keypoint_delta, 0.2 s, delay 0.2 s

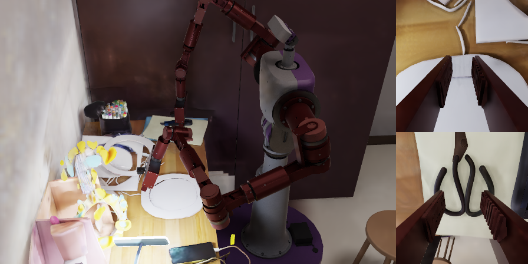R -80 1217 1822, 0 100 -1, 8 1 100, 40. L -219 1219 1389, -35 93 6, 6 -4 100, 21. Camera 1272, 0 56 83, 100 0 0

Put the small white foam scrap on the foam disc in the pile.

R500500500 L518494471501503494503500485
